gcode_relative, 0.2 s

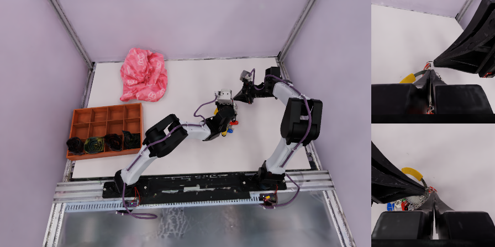R 398 -224 106, 30 84 -45, 94 -34 -2, 2. L 377 -198 101, 92 -38 -12, -32 -88 34, 2. Camera -177 47 947, 47 -2 -89, -5 -100 0

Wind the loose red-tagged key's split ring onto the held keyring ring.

T1 G91 G1 X0.0 Y0.0 Z0.0 A0.0 B0.0 C0.0 S0.0
T2 G91 G1 X0.4 Y0.1 Z0.3 A-0.2 B-0.1 C0.0 S0.0
